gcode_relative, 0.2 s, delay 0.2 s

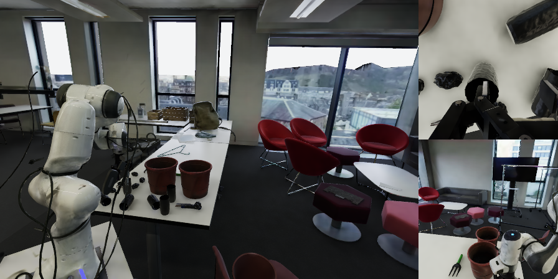R 277 500 147, 2 0 -100, -88 -48 -2, 64. Camera 38 -740 735, 56 78 -28, 82 -57 3

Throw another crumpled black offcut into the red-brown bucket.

G91 G1 X-12.2 Y25.2 Z-9.7 A-0.1 B0.6 C0.5 S63.7
